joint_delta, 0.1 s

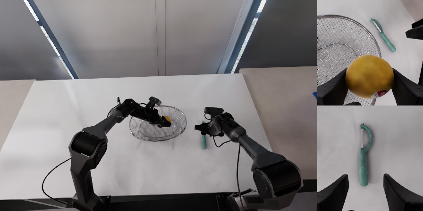R joints 19 87 -53 -7 46 27, 305 -228 114, 28 -3 -96, -12 -99 -1, 53. L joints -25 113 -79 -58 53 51, 356 -11 129, 3 -73 -69, -69 -51 51, 60. Camera -86 7 923, 56 1 -83, -1 -100 -2

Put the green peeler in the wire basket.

R513501505488491516499 L513485506461497538459
